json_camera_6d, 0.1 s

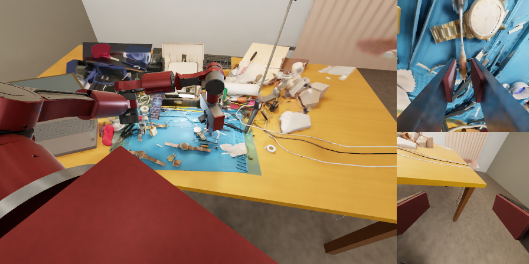R 574 373 430, 57 -34 75, 82 19 -54, 92. L 53 -17 855, 0 66 75, -33 -71 62, 19. Base. Head 37 49. Camera 656, 0 -66 -75
{"right": {"position": [0.574, 0.373, 0.430], "rotation": [-0.045, -0.921, -0.387, 0.821, 0.187, -0.540], "gripper": 0.092}, "left": {"position": [0.053, -0.017, 0.855], "rotation": [-0.945, 0.247, -0.214, -0.327, -0.712, 0.622], "gripper": 0.019}, "base": [0.000, 0.000, 0.000], "head": [0.649, 0.851]}

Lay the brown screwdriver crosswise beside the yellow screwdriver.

{"right": {"position": [0.574, 0.373, 0.429], "rotation": [-0.045, -0.921, -0.387, 0.821, 0.187, -0.540], "gripper": 0.092}, "left": {"position": [0.053, -0.017, 0.855], "rotation": [-0.945, 0.247, -0.214, -0.327, -0.712, 0.622], "gripper": 0.018}, "base": [0.000, 0.000, -0.001], "head": [0.647, 0.849]}
